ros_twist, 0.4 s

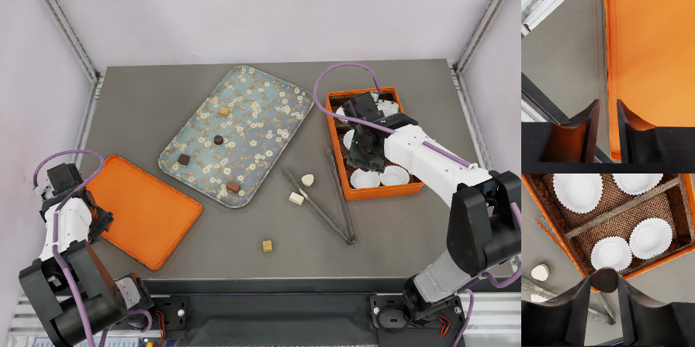R 327 -218 114, 45 -20 -87, -34 -94 4, 34. L 186 431 54, 21 35 -91, 84 -55 -1, 23. Camera -166 6 951, 49 3 -87, 0 -100 -4

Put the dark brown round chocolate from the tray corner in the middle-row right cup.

right_twist: {linear: {x: 0.078, y: -0.083, z: 0.004}, angular: {x: 0.00, y: 0.01, z: 0.18}}
right_gripper: {position: 0.027}
left_twist: {linear: {x: 0.000, y: 0.000, z: 0.000}, angular: {x: 0.00, y: 0.00, z: 0.00}}
left_gripper: {position: 0.022}
